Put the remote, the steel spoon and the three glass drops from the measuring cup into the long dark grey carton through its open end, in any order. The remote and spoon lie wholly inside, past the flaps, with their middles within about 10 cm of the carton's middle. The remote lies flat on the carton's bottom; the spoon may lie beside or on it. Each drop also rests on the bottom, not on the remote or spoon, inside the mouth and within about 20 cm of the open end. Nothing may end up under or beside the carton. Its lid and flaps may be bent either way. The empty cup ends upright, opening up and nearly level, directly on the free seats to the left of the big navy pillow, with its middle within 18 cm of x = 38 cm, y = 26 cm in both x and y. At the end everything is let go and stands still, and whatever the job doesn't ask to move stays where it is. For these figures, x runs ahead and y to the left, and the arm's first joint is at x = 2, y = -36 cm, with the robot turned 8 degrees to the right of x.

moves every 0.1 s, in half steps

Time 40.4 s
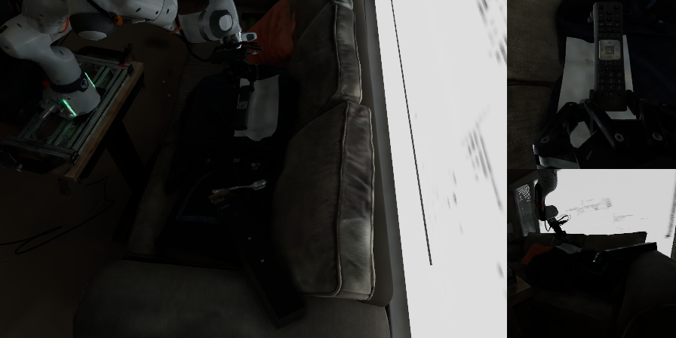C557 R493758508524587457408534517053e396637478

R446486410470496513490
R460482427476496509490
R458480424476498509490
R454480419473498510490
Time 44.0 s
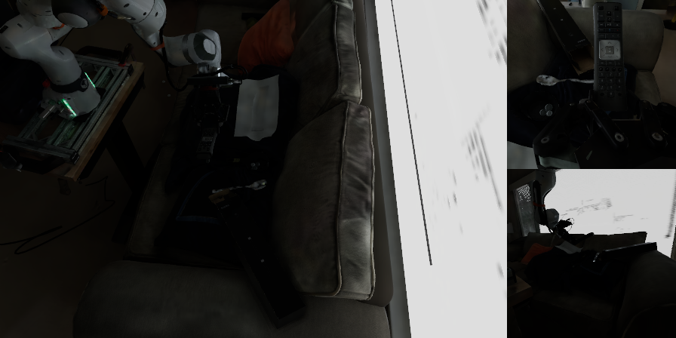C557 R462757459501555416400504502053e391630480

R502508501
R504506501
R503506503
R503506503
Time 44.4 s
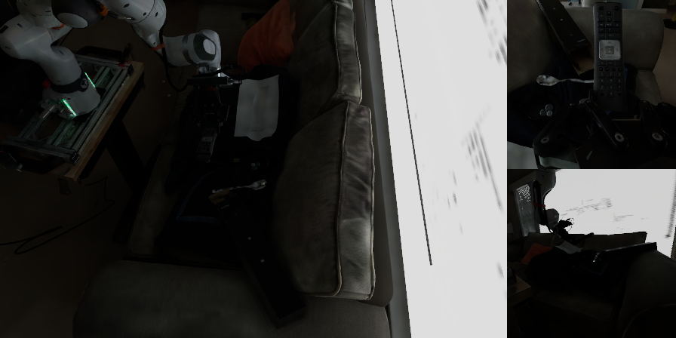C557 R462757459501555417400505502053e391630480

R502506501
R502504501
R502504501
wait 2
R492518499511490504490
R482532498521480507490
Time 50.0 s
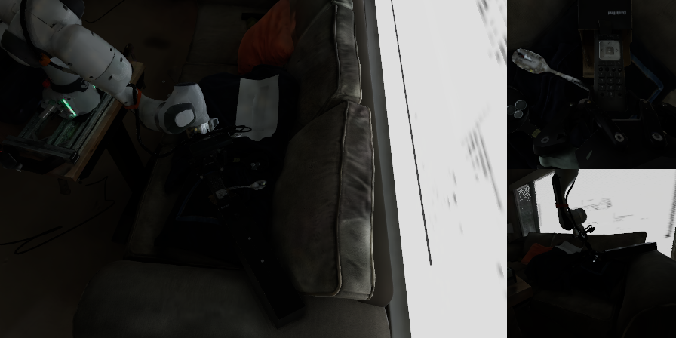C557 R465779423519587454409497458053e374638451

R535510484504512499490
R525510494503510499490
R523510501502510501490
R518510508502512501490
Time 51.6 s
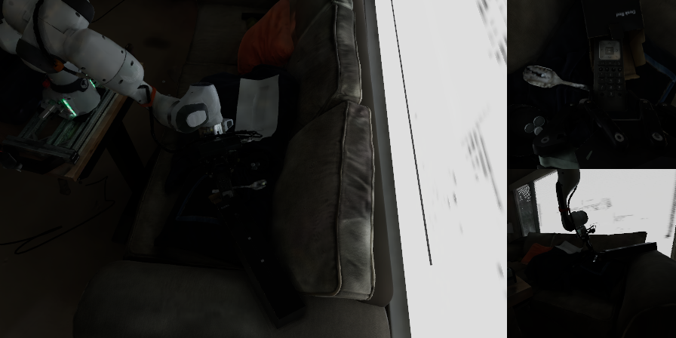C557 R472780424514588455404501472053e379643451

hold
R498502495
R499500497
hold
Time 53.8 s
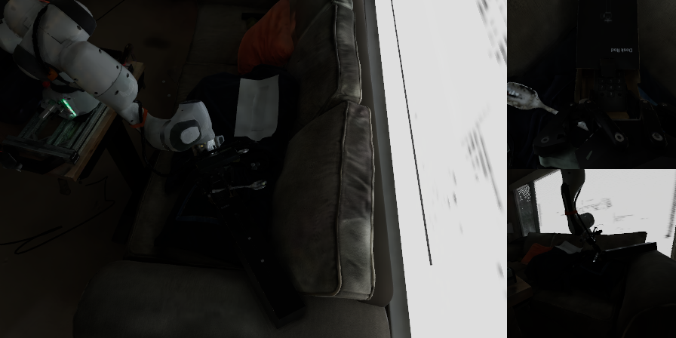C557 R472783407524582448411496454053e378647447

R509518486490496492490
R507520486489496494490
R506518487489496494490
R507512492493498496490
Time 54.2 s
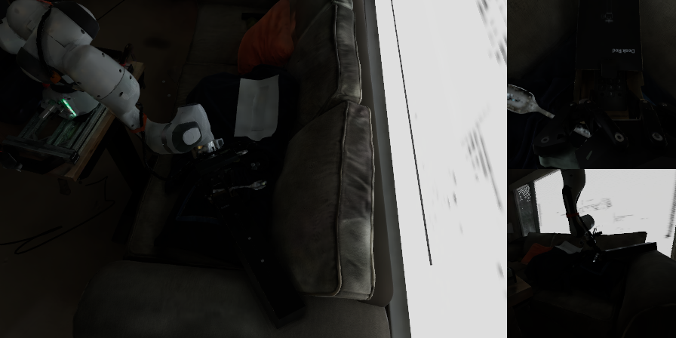C557 R472785405527579444412496453053e379649447

R506510496495498496490
R504506495
R503506497
R501504496
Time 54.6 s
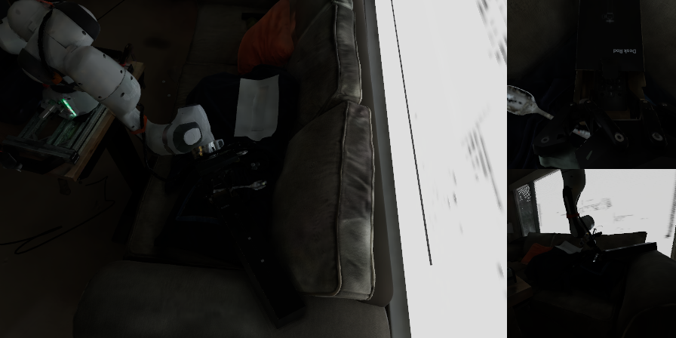C557 R473786405527578444412497453053e379650447

R501504498
R501504498
hold
hold
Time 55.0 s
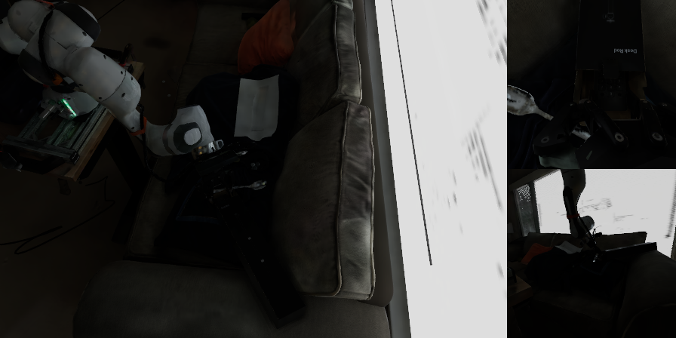C557 R473786405528577443412497452053e379650447

hold
hold
hold
R499500502500500500532
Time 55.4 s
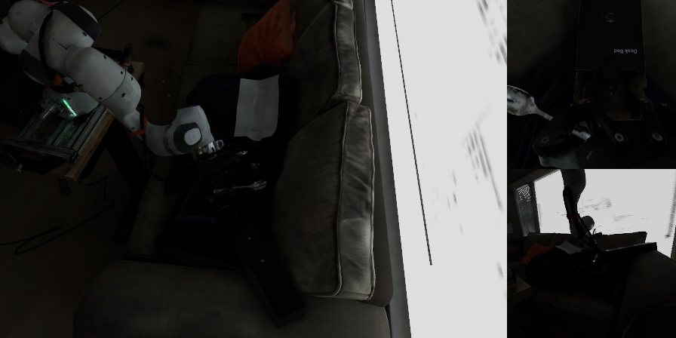C557 R473786405528577443412497452053e380650447

R499500502500500500532
R499498502500500500532
R499500504502500501524
R499500504502500501514
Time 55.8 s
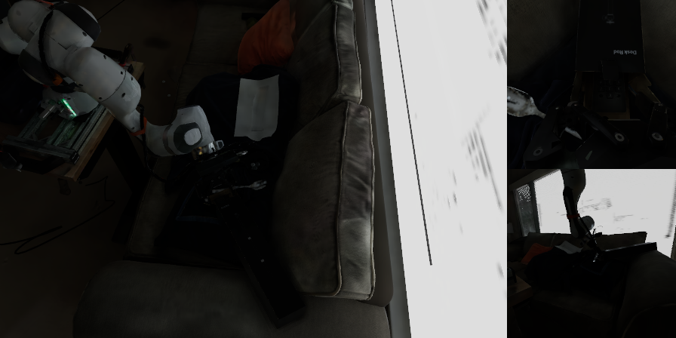C557 R473786404528577443412497452083e380650447

R498500506
R498500506
R498500506
R498500506
R498500506
R498500506
R498500506
R497500503
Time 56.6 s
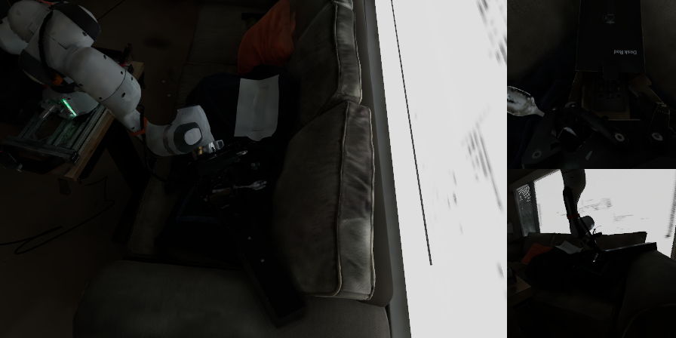C557 R473786405528577443412497452085e379650447

hold
hold
hold
hold
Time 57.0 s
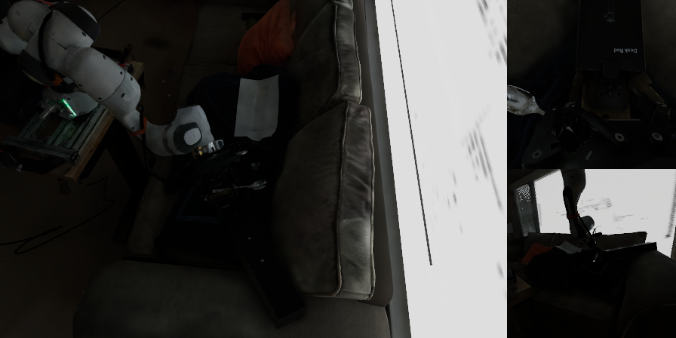C557 R473786405528578444412497452085e379650447

hold
hold
R486460523
R475420548
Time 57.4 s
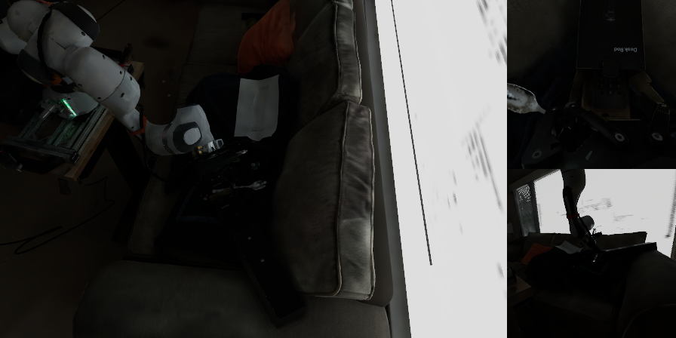C557 R473785407528578444412498452085e379648447

R472396564501510496500
R471382566504518495500
R478404552508532490500
R486430535509542486500
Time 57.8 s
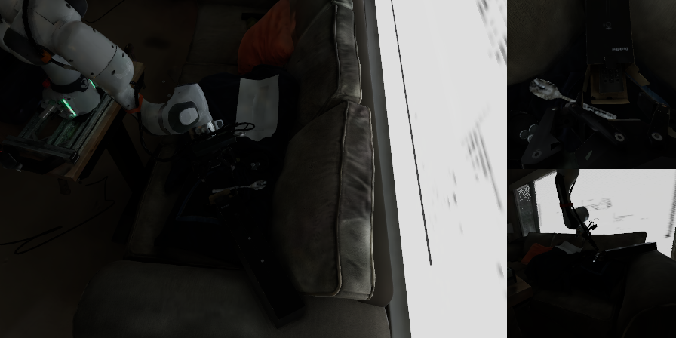C557 R472771417526580447409503460085e375637452

R495458520512548483500
R504478512515550482500
R511488506515550482500
R518492502515552480500
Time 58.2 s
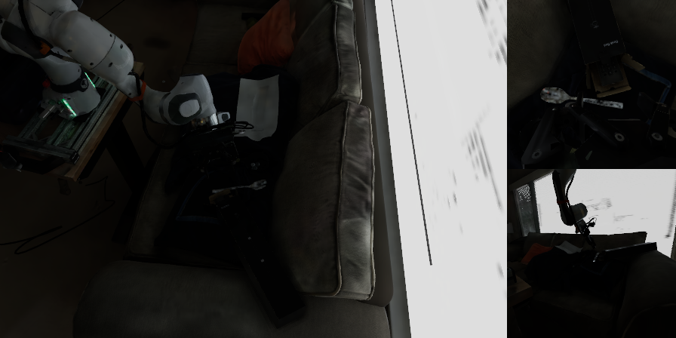C557 R472767421521584449403514482085e375634454

R526492498515552480500
R532496498515552480500
R534502499515552480500
R536508500518552479500
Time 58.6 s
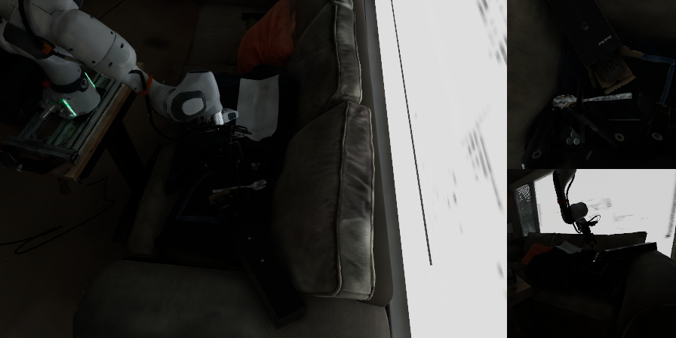C557 R476765422517586453403523507085e375635454

R536510500518552479500
R537510498520554479500
R537510498519554481500
R537510498519554481500
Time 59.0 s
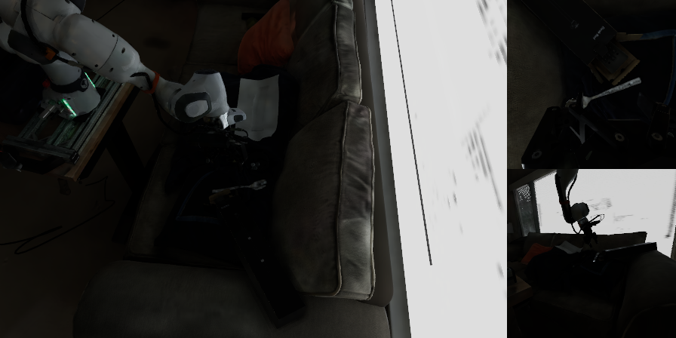C557 R480765424515590459411531533085e376637453

R539510498517552481500
R538510500517552481500
R536512500519552481500
R537514498518554483500
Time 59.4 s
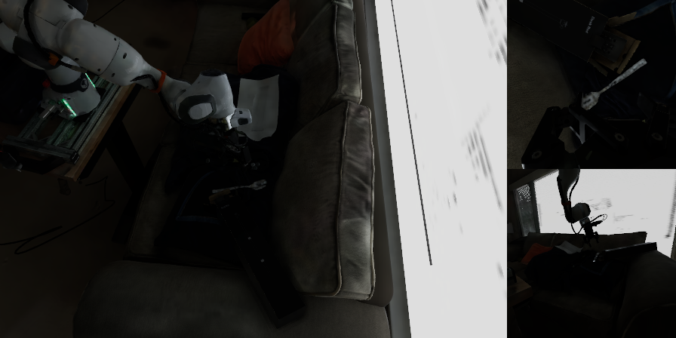C557 R484765425515592465425534556085e377640451

R537516498518554483500
R537518498518554483500
R539520498518552483500
R539522497518552483500
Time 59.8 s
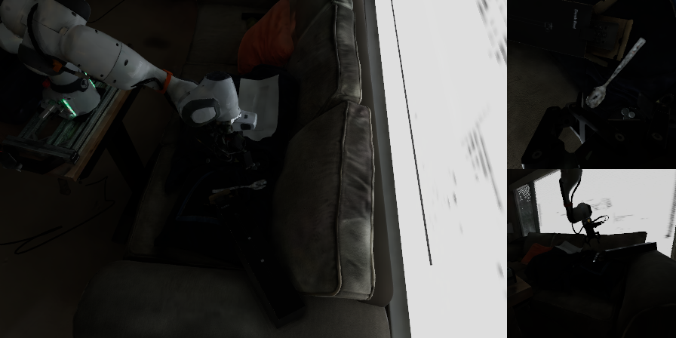C557 R489766426516594471444533576085e378644450

R544528496521552482500
R546532497521552482500
R548540495519550481500
R549544493517546482500
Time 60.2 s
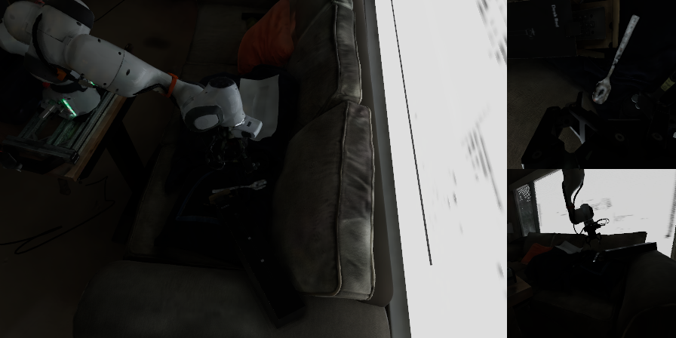C557 R493768426518596477467528590085e380648448

R544544494513538486500
R541540493512532489500
R534536493509528492500
R530532491506524494500
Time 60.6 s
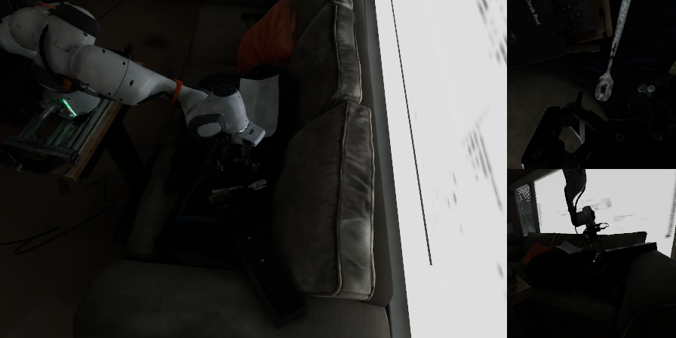C557 R497772426521596481482523596085e381654447

R528530493504522493500
R528530493504520493500
R526530492504520495500
R520528490501516496500
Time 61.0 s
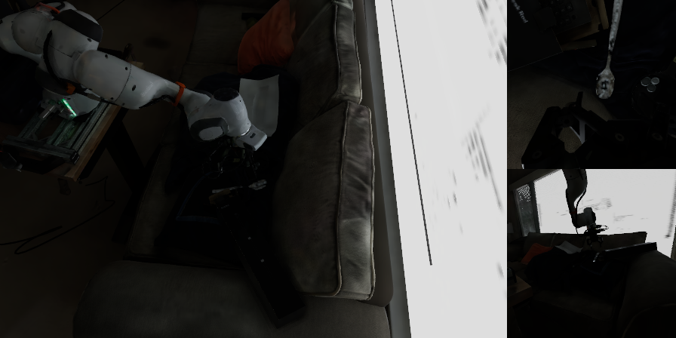C557 R500774426523596483490520597085e382657446

R516524491501512498500
R511522491498508499500
R509518492497508501500
R509516492497506501500
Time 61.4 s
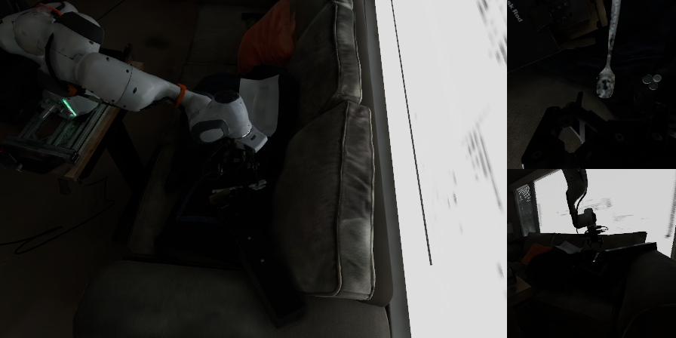C557 R501775426523596483492519598085e383658446

R506516494497506501500
R506516494497506501500
R504516493497504501500
R504512495
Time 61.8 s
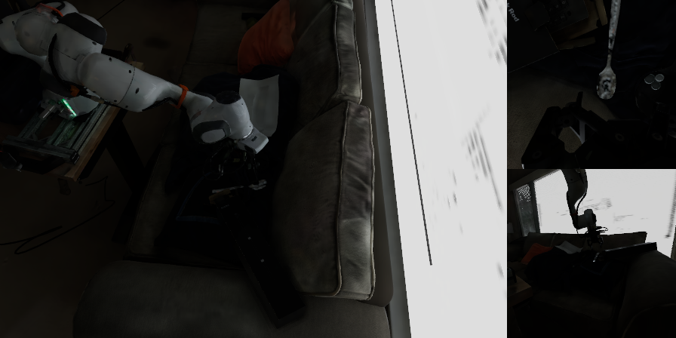C557 R502777425523596483494519598085e384659447

R501506496
hold
hold
hold
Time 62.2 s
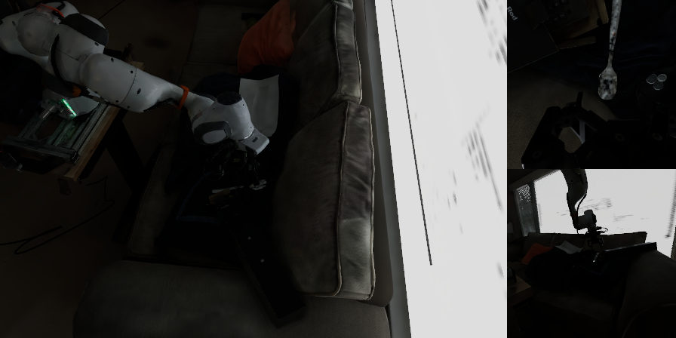C557 R502777425523596482494520598085e385660447

hold
hold
R501514496499502502460
R506528496501502504460
R509540492500504506460
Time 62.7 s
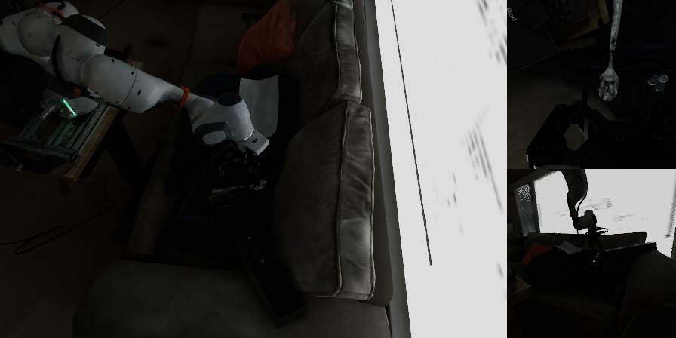C557 R502779424522596482495520598066e385661447

R513546494502504507466
R512540496502502505476
R510534495502502505487
R508528494
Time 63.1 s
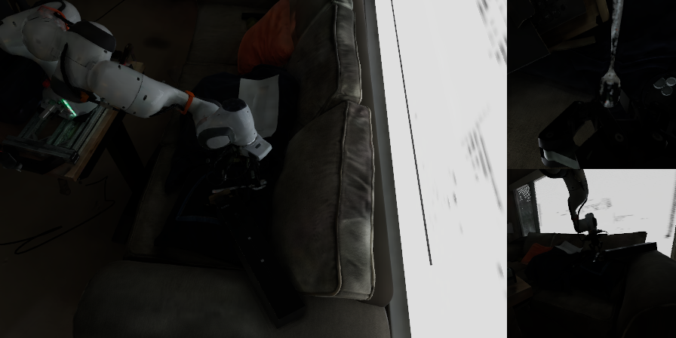C557 R503784424520596482496519598038e388666448

R506524494
R506522496
R504522495
R504522495
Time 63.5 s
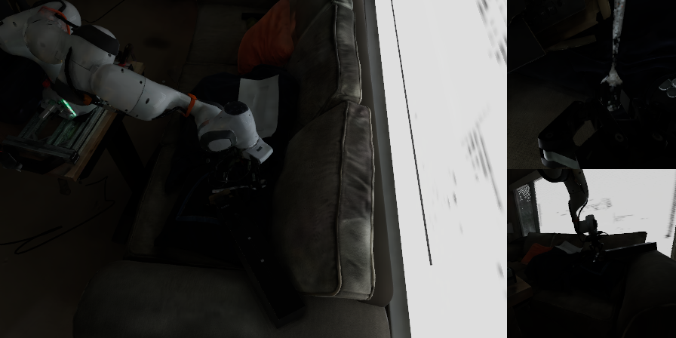C557 R504787423520596482497519598038e389669448

R503520497
R503514499
R501510498
R500508500
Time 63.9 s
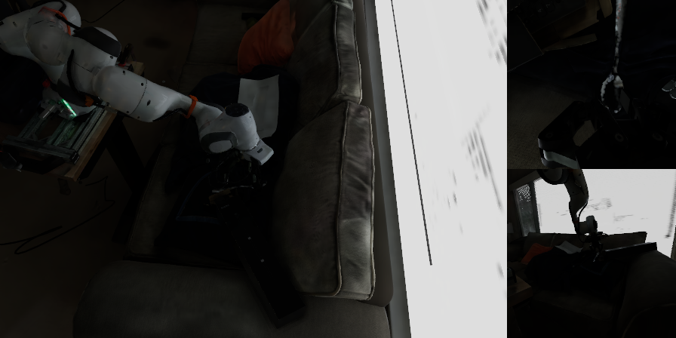C557 R505788423520596482497519598038e389670448

R498506499
R498506499
R498506499
R497504501
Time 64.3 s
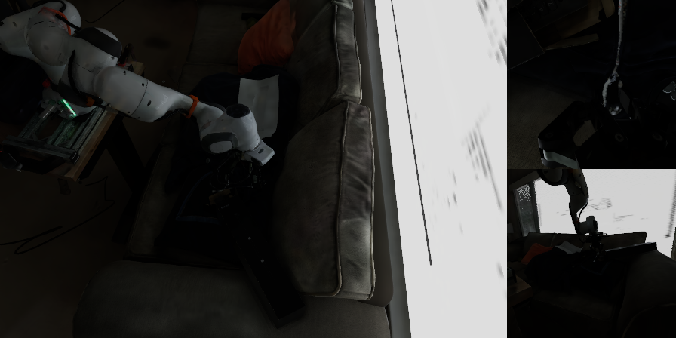C557 R505789423519597482496519598038e390671449

hold
hold
hold
R499500502500500500463
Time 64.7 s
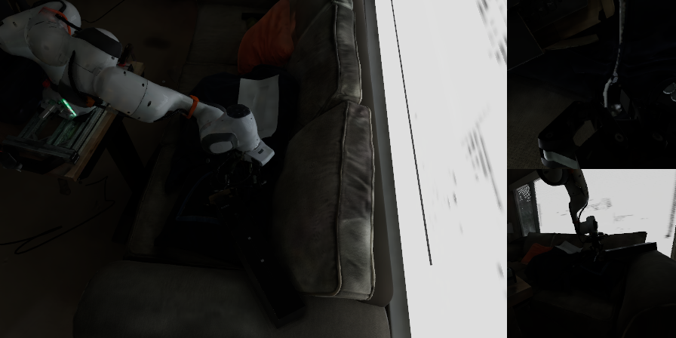C557 R505789423519597482496519598037e390671449

R500500500500500500463
R500500500500500500465
R500500500501500498476
R500504506501500498484
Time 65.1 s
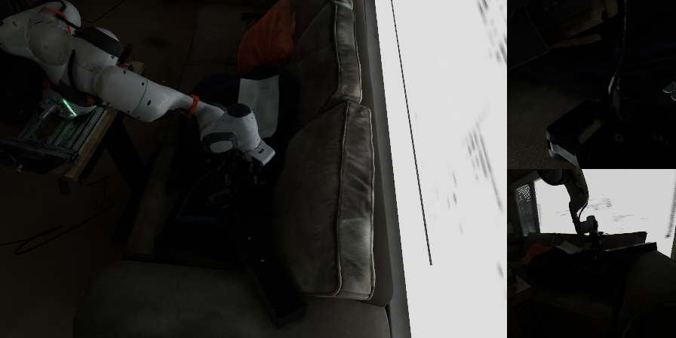C557 R505788422518597482495519598014e390671449

R500508506501502498486
R500508506501502498487
R500508506501502498488
R500508506
R500508506
R500508506
R500508506
R500508506
R500508506
R500508506
R500508506
R500508506
R499508504
R499508504
R499508504
R499508504
R499510504
R499510504
R499510504
R499510504
R499500504
R499490504
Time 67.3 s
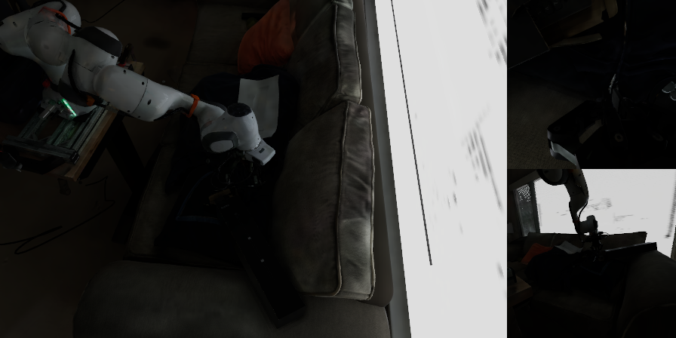C557 R505788422518597482494520598012e390670449

R499454504
R499420504
R490392509503492499490
R480372514502484501491
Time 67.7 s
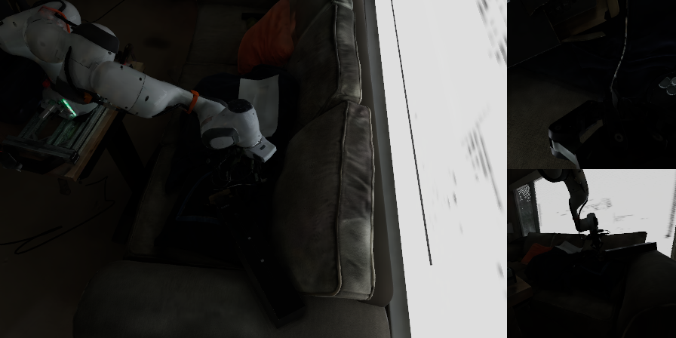C557 R505781422518597482493519598007e389667449

R462386529502470505493
R442414546505458510495
R428446549504450514495
R421466545504446514495
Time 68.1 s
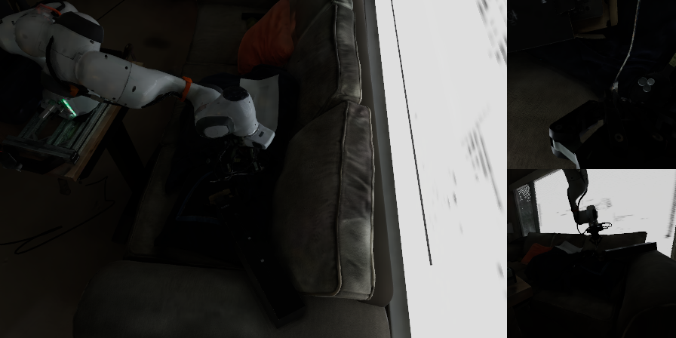C557 R501770426517598488472516595006e383658446

R422476543502446513495
R424478542502446513495
R426476542500446513495
R429472541500446513495
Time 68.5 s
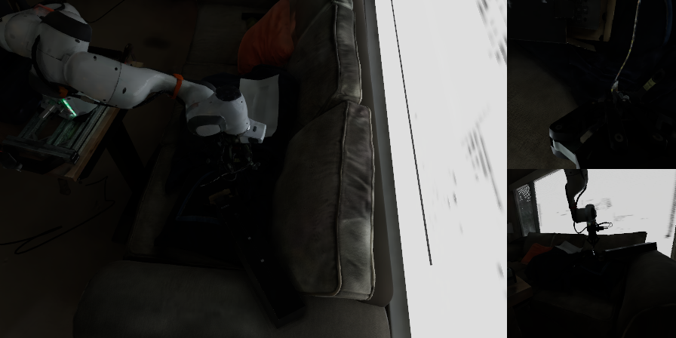C557 R492771432513599494446512584006e377655443

R429470541500444513495
R428470539500444513495
R428470537500446513495
R429470535500446513495
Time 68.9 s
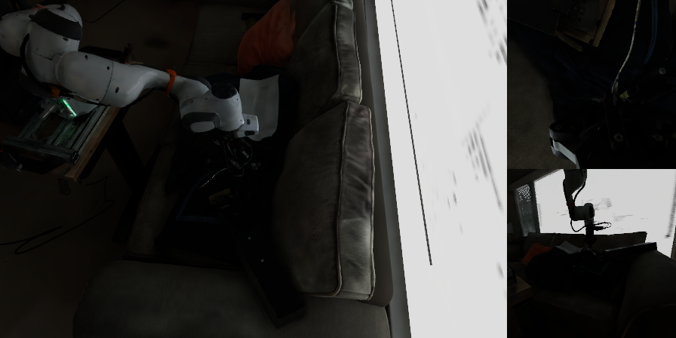C557 R484770437507600499425506565006e373653441

R431470535501446511495
R431470535501446511495
R431472535499446510495
R431472534498444512495
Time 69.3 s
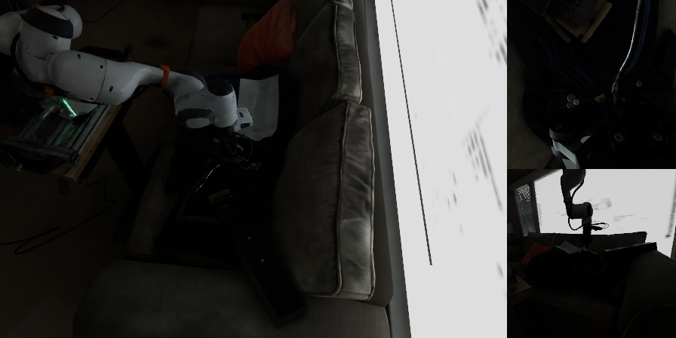C557 R476770443500600502409499542006e370651440

R431470534498444512495
R434470532498444512495
R435470530499446510495
R433470528499446510495
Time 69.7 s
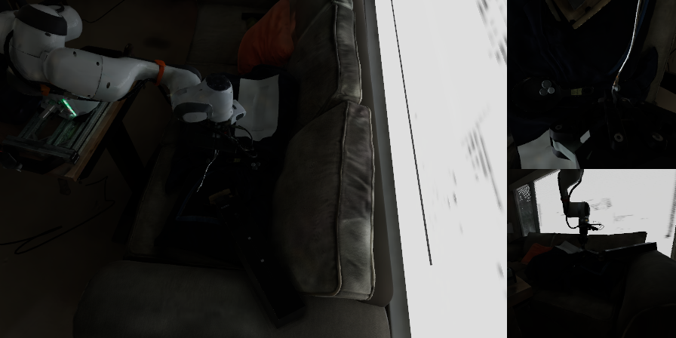C557 R468770448493600503401492515006e367649440

R433470528499446510495
R433470528497446509495
R434472526497444509495
R434472526497444509495
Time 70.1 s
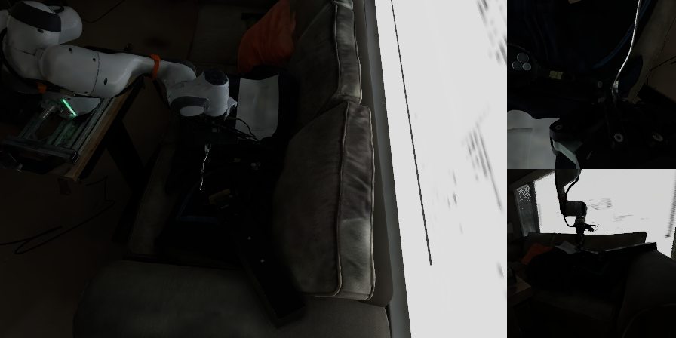C557 R460769454485599503402486488006e365647440

R438476521495444509495
R441480518495444509495
R449494512494444506495
R457504508494444506495
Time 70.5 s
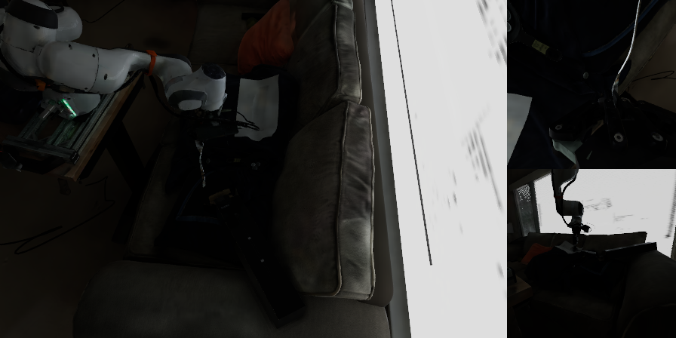C557 R452770459479598500410480461006e364645440

R470502502494458504495
R480508495493468502495
R492512491494476500495
R497516490494478500495
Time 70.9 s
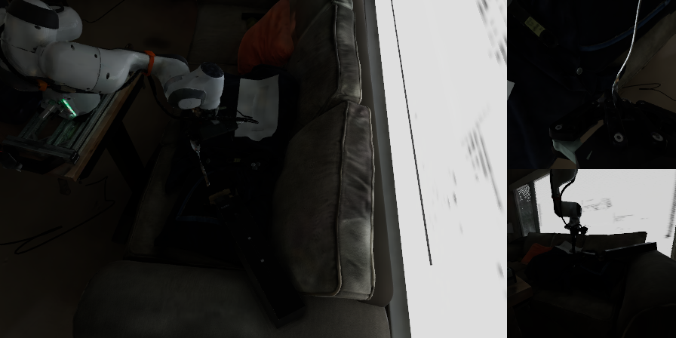C557 R449772459476597496418478447006e364646440

R501516492496482501495
R504514493496484499495
R507514492494484498495
R510512489494484498495
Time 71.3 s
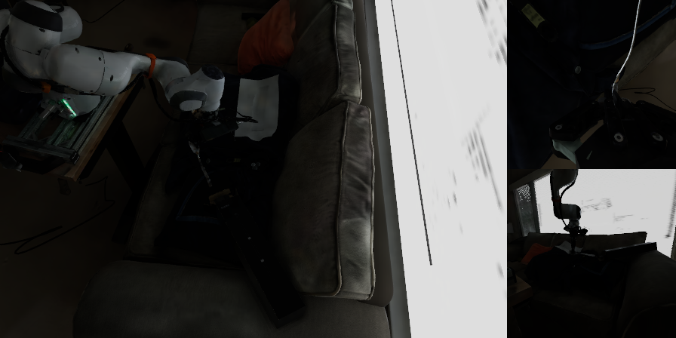C557 R448776460475597495422476441006e366647440

R510512489494486498495
R512506489495490496495
R512500489495494496495
R511496491495496496495
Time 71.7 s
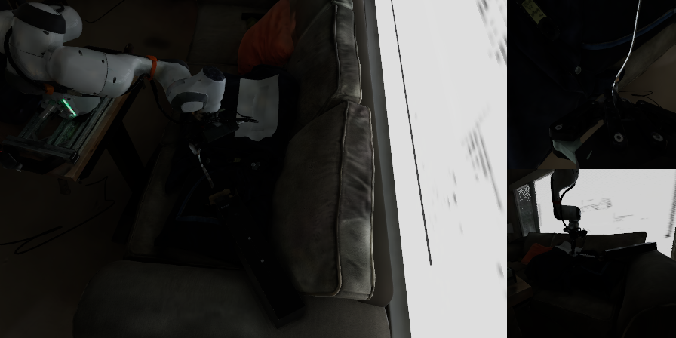C557 R448777460474596494425476439006e367648440

R512494489495496496495
R511494491495496496495
R510494491495496496495
R509494492497496497495
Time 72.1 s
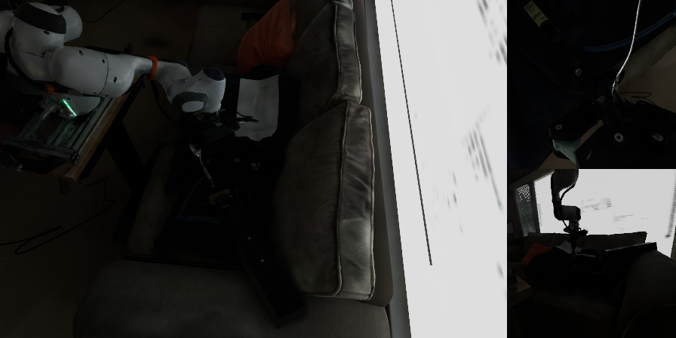C557 R448777459475596492425476438006e367648440

R506494496
R505494498
R503494499
R502494501
R502496501
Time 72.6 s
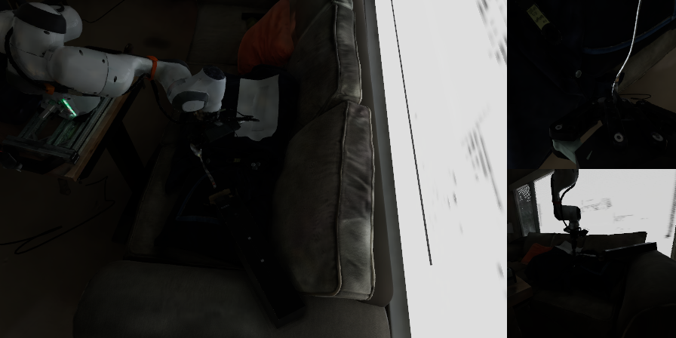C557 R449777458475597491426476438006e367648440

R500496500
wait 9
R497500503
R497500503
hold
hold
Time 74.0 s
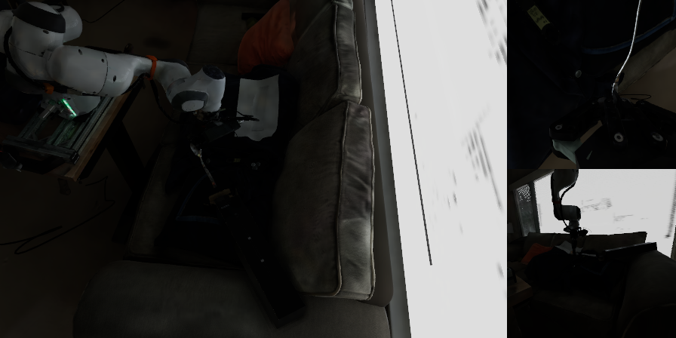C557 R449777458476597491426476437006e367648440

hold
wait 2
R508510488491498497495
R515520475484494492495
R519526462477494492495
